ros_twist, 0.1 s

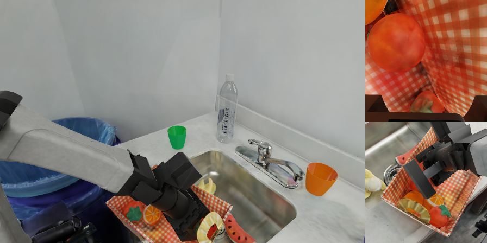R 382 -95 29, 51 -1 -86, 86 -1 51, 39. Camera 188 -333 515, 45 75 -49, 85 -53 -4

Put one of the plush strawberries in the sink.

twist: {linear: {x: -0.016, y: 0.010, z: 0.090}, angular: {x: -0.01, y: -0.02, z: 0.04}}
gripper: {position: 0.032}
